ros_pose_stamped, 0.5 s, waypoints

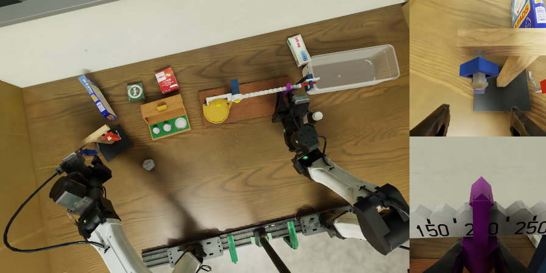R 479 -161 178, 99 -6 -14, -6 -100 0, 24. L 395 504 175, 66 28 -70, 38 -93 -1, 45. Camera 330 135 935, 9 -1 -100, -22 -97 -1
right_pose: {position: {x: 0.4790, y: -0.1606, z: 0.1781}, orientation: {x: 0.756, y: -0.024, z: 0.654, w: 0.021}}
right_gripper: {position: 0.0239}
left_pose: {position: {x: 0.3946, y: 0.5041, z: 0.1745}, orientation: {x: -0.905, y: -0.175, z: -0.379, w: 0.079}}
left_gripper: {position: 0.0450}

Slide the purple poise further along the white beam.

right_pose: {position: {x: 0.4778, y: -0.1604, z: 0.1699}, orientation: {x: 0.761, y: -0.016, z: 0.648, w: 0.017}}
right_gripper: {position: 0.0000}
left_pose: {position: {x: 0.3946, y: 0.5041, z: 0.1748}, orientation: {x: -0.905, y: -0.175, z: -0.380, w: 0.079}}
left_gripper: {position: 0.0463}
